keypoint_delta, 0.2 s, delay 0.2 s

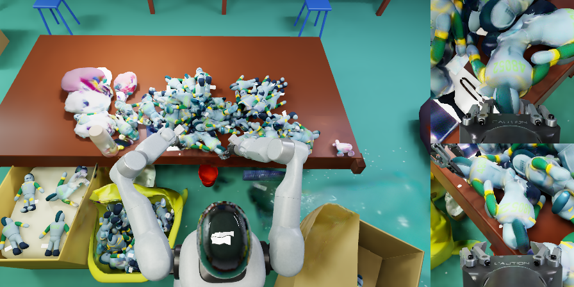R 61 1301 716, -41 82 39, 65 -3 76, 80. L -194 1329 773, 15 92 36, 71 16 -69, 45. Camera 1673, 1 86 51, 100 -1 0

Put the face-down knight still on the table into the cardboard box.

R495528538496500483502512490 L500500500469493531532507469
